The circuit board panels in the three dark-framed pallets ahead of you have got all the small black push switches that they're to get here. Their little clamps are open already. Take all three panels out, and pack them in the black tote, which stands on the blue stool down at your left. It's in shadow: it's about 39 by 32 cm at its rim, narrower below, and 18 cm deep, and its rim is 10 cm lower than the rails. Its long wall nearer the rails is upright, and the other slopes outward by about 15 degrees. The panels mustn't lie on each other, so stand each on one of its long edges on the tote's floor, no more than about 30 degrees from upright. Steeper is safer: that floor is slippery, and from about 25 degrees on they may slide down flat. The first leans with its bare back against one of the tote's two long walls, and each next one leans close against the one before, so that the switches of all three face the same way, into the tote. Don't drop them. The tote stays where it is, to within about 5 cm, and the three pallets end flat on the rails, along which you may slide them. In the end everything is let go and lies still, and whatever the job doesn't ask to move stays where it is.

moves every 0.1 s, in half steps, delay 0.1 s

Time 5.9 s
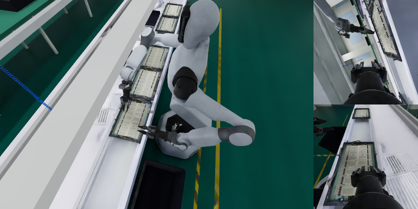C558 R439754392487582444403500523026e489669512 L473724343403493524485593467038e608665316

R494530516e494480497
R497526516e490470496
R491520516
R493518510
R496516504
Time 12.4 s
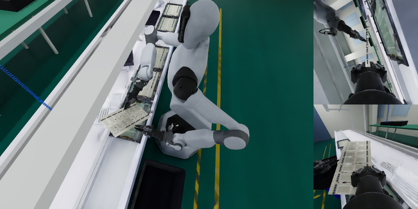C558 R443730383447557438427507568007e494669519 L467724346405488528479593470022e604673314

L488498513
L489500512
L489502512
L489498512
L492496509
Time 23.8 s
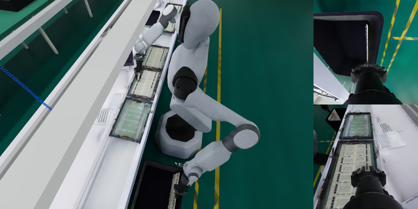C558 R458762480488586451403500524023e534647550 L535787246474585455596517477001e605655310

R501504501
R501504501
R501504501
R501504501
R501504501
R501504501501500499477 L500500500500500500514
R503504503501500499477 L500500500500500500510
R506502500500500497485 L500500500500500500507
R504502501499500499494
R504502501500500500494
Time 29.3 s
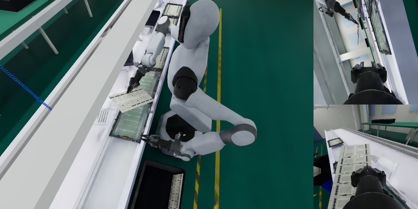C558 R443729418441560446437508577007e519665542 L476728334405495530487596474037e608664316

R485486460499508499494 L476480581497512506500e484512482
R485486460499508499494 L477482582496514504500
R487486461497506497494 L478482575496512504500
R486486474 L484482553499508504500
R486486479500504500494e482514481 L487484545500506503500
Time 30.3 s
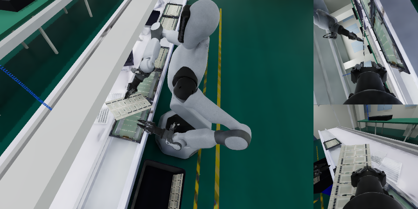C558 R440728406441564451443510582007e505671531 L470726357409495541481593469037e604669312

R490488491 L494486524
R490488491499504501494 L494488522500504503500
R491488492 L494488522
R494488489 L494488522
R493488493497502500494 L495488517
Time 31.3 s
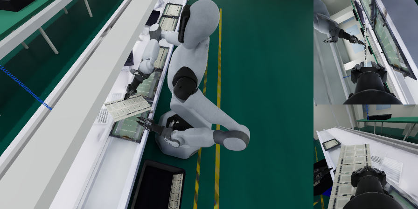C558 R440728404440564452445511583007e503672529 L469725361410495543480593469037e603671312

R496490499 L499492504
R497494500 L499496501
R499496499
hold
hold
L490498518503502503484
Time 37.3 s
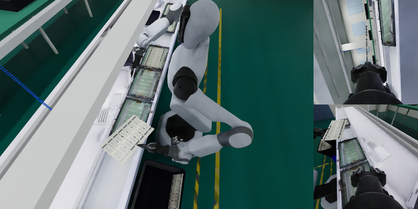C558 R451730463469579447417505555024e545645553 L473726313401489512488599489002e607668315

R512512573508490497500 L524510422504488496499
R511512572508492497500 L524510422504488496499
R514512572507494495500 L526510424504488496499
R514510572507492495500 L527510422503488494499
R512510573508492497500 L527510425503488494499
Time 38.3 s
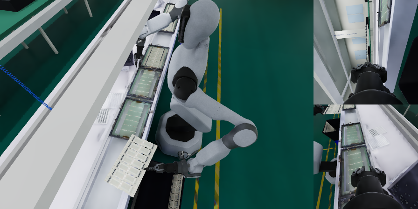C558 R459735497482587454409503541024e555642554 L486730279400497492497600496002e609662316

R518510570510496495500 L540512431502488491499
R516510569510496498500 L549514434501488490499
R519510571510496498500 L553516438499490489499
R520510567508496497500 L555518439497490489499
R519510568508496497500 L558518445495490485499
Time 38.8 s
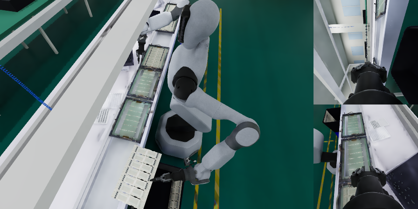C558 R464737514487591461407502536024e559642555 L496733265401504484505600497002e609657316

R522512571511496497500 L564520450496488483499
R522512568511496497500e517514502 L566520454495488482499
R523512567508496497500e517514502 L559522459493490478499
R522512568508498497500 L553522459492492474499
R520514567510498498500 L546518464492492476499
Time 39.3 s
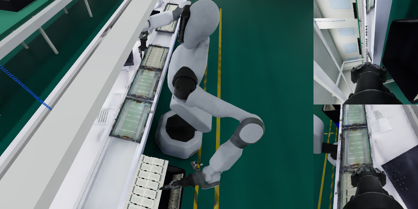C558 R470740532491595469405501531024e562644555 L511739254406522475525597493002e610649317

R522514565510496498500 L534516474492494476499
R523514570510496495500 L525516482493496475499
R523514567510498495500 L516510488495496476499
R522518565510498498500 L507508493495498476499e505472512
R525520568508498497500 L503510497493498475499e507476517
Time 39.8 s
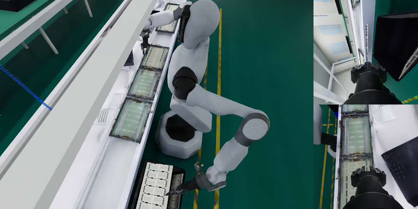C558 R474743546493597476404500528024e564644555 L517744250413540470545589489002e610641318

R525520565508498497500 L500504497493498478499
R525524565508498497500 L496506502495500476499
R524528562508498497500 L493508502495500476499e503482511
R523528561508498497500 L490506505495500479499e511496518
R515520537 L490498502497500489499
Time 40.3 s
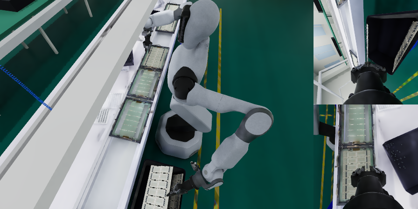C558 R479748562496598483403500525024e565645555 L518747249425556466563576486002e611636320

R513522528 L489496503495502490499
R510524525503500497500 L493502502495500488499e509506514
R513526525 L492502506497500489499e515516519
R508520521 L489496503498500493499
R509518517501500499500 L492498503500502494499
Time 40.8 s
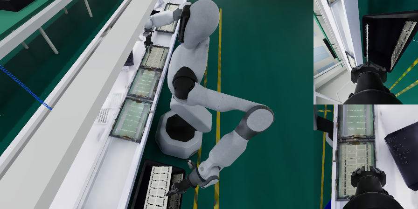C558 R481753568497599485403501524024e563645555 L517748249430562464570569484002e613637322

R508514512 L493498502498502496499e509514511
R506512511501498499500 L494500503498500496499e514520518
R505512512 L493496502498498496499
R506514511 L492496503
R508514512503500500500 L493498502498500496499e506512508
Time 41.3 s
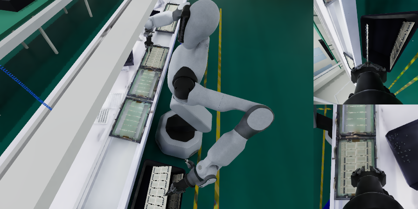C558 R481755570497599485403500523024e562645555 L516748250433565464573566483002e614639324

R506510508 L496500502e509516511
R506506503 L493494502
R506504500 L497496500
R506504500
R503504500e493494499
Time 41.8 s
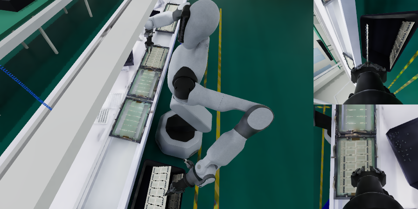C558 R482756571497599486403500523024e562645555 L516749250434566464574565483002e614640325

Re493492499
hold
R496496499
hold
hold
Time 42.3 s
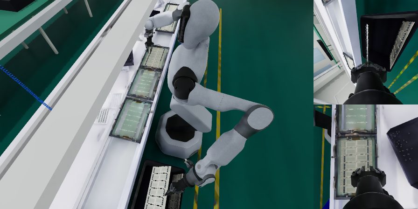C558 R482756571497599486403500523024e562645555 L515748250434566464574565483002e614640325

hold
hold
hold
hold
R497506500 L514526496498500487499
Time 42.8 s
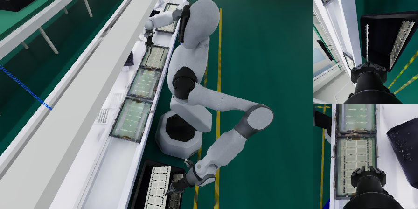C558 R482756571497599486403500524024e562645555 L515748250434566464574565483002e614640324

R493512502 L529554494495502476499
R496514504 L528556496495502476499
R500516506 L532558491496500475499e493520483
R502516504 L536564487493498472499e492528482
R502514504 L532560488493498475499
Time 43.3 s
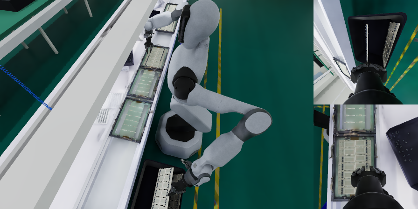C558 R480759571497599486403500523024e559645555 L522762249449577461586546479002e612643320

R503512503 L532562488495500476499
R503512503 L536568487494500473499
R503512503 L537570485494498473499e485540475
R504512504 L529562489495498479499e489542482
R504510504 L524552489496498486499
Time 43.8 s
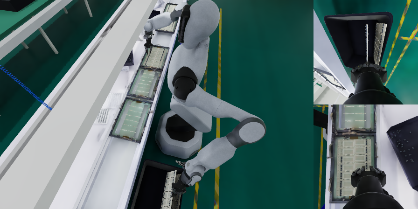C558 R480761571497599486403500523024e558645555 L528778248467584457594526477002e607650313

R503508503 L521542489497500489499
R503506503 L521536489497498489499
R503506503 L519530491498498490499
R504504504 L512518492
R503504503 L515514489
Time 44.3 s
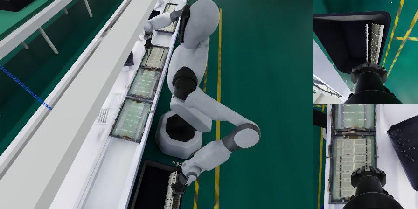C558 R480762571497599486403500523024e557645555 L530784248471585456595520477001e605654310

R503504503 L515514489
R503506503 L514516491498498496499
R503506503 L511516491497498494499
R501504501 L511516491
R501504501 L514516491
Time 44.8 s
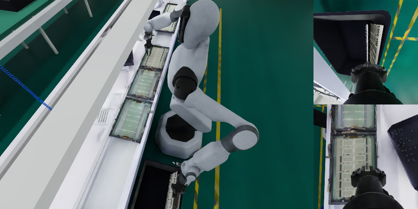C558 R480763572497599486403500523024e557645555 L531788247473585455596518477001e604656309

R501504501 L512512489
R501504501 L509506490
R501504501 L508502491
R503504500 L511502491
R503504500 L511502491
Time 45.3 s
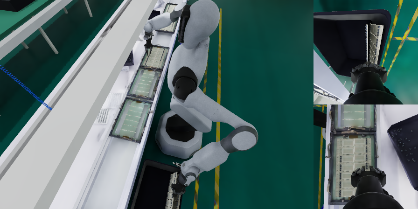C558 R480763572497599486403500523023e557645555 L531789247473585455596518477002e604657309

R503504500 L508502494
R503504500 L506502497
R503504500 L504502498
R503504500 L504500498
R503504500
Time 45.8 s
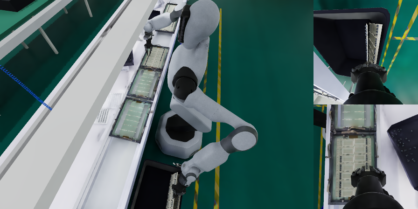C558 R480763572497599486403500523023e557645555 L532789246474585455596518478002e604657309

R503504500
R503504500
R503504500
R503504500
R503504500
R503504500
R503506500
R503506500
R503506500500502497477 L500500500500500497514
R504506501500502497477 L500500500500500497510
R507506501501500499486 L496500502500502500507
R504504501501500499494 L494500503
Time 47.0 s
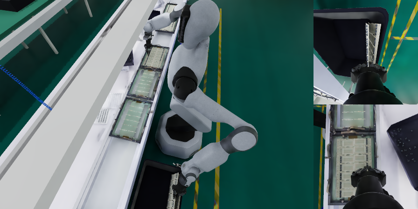C558 R480763572497599486403500524007e556645555 L532789246475585454596516477010e604657309

R504504501501500499494
R506504503501500499494
R506486500 L499480501
R504470498 L499458501
R494442492497502500494 L492446503504500517527
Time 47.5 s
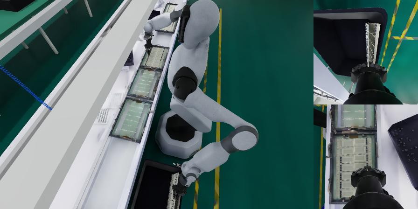C558 R482761572498599487403502524007e558645555 L533785245475585454596516477010e605655311

R482424484496504504494 L488450508509500535527
R473420473493506507494 L499458504509500535520
R471426463492506509494 L504462496507498531506
R473442467493504507494 L505472494504498522500
R471448460492504506494 L505472494504498522500
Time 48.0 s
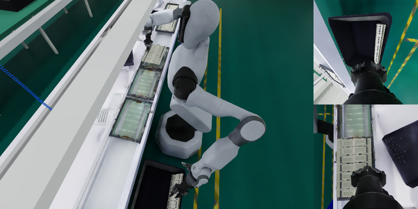C558 R479746566495598482404500528007e564644555 L530775248452578461588543478037e612651319

R469448451490508508494 L497468500507500528500
R469454456492506509494 L503472494505498524500
R469460451489506509494 L500472497505498524500e505494507
R466460442488510508494 L490466502507500528500e502494504
R469464448490508508494 L500476503505502521500
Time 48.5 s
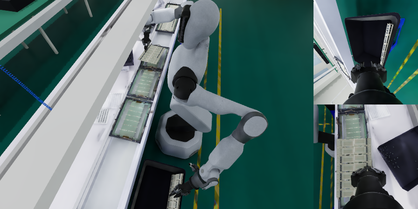C558 R473737554488596474406498535007e567643555 L526766249433566466574565481037e615651324

R468468446489508509494 L497474503504500522500
R466470439486510509494 L489468506507502528500
R468472446489508509494 L490472505508502524500e495498490
R468476446489508509494 L489472503507500522500e492494485
R464476438486510509494 L481468512507504525500
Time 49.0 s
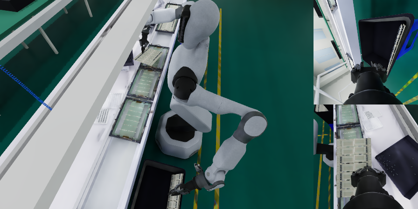C558 R466732541480592466410496543007e568644555 L523758251419552472557580483037e615652324

R470480443489508509494 L485474511507504522500
R473484443489508509494 L478470510507504522500
R468482436488510508494 L468462517508506526500e491508486
R473484443489508506494 L471466514505504524500e489504482
R476484443489506506494 L468472520507506519500
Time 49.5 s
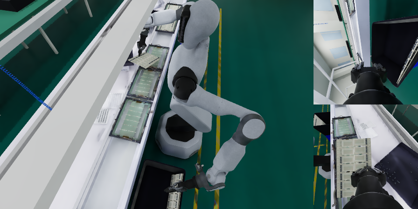C558 R458729525470586459415495552007e569645555 L515748257408532480535593487037e613655322

R476486438489508506494 L460466526507508522500
R477486439490508505494 L455464529505510524500
R480486439492508506494 L459470536504510520500e489510485
R478484437492508506494e500512500 L460472545501512517500e489504485
R481484434490508505494 L457472553501514517500
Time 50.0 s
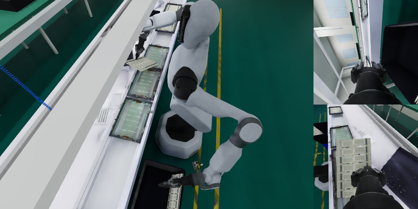C558 R454728513464582456419496559007e568645555 L506741264402517488519597488037e612658320

R480484436490510505494 L454472560499514516500
R483486436492508503494 L455472565499514516500
R485486433492506503494 L457472566498514517500
R484486434493508505494 L459476566497514516500
R485488433494508503494 L461476570496516513500e491506486
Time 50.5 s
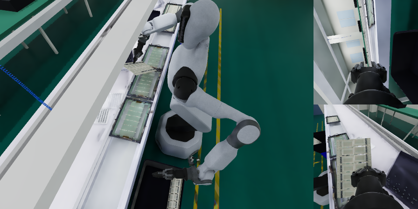C558 R449726498457578454426497567007e566646555 L496735278400504500504599484037e611660319

R487486431493508502494 L462476568496516513500e489502485
R487486431493508502494 L464478570495516512500
R488488433493508502494 L465480571495514512500
R489488431493506502494 L464476573495514512500
R491488432494508503494 L466476574495514512500
